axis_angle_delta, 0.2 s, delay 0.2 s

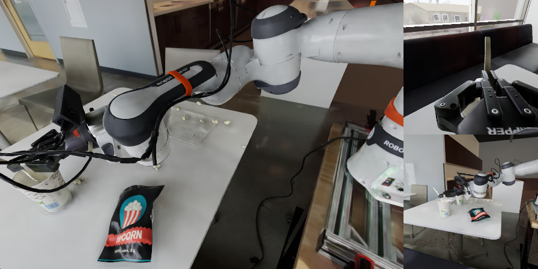R 676 517 146, 49 85 -18, 87 -49 1, 11. Camera 173 530 447, 46 -64 -62, -82 -57 -3

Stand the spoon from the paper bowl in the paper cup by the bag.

position: -0.4 0.0 -1.8; rotation: -0.22 0.77 0.60 1.8; gripper: 0.0
